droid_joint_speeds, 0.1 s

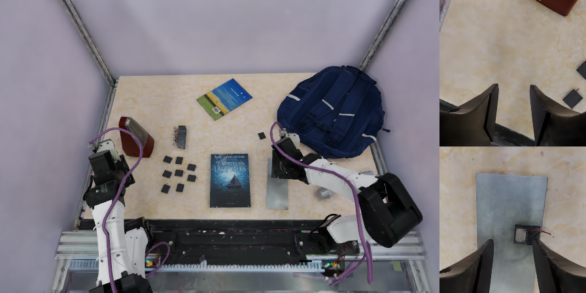R joints 33 79 38 -20 17 31, 254 -177 36, 52 2 -85, -3 -100 -4, 43. L joints 20 39 35 -42 -3 -3, 193 386 129, 62 29 -73, 42 -91 0, 36. Camera -156 21 970, 49 3 -87, 1 -100 -3

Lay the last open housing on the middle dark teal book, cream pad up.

[0.03, 0.00, 0.03, -0.03, 0.02, 0.00, 0.52, 0.00, 0.00, 0.00, 0.00, 0.00, 0.00, 0.59]
